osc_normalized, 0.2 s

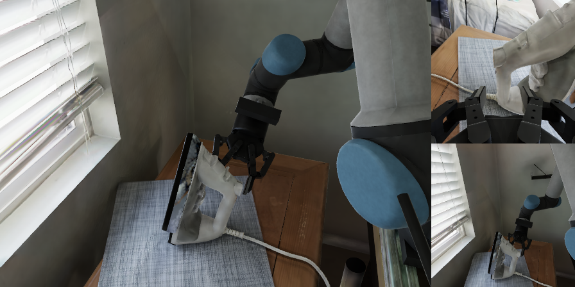R 374 -80 106, 6 85 -53, 96 9 26, 50. Camera 245 485 621, 23 -78 -58, -96 -28 0

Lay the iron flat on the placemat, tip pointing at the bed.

[0.001, 0.050, -0.035, 0.000, 0.000, 0.000, -0.18]
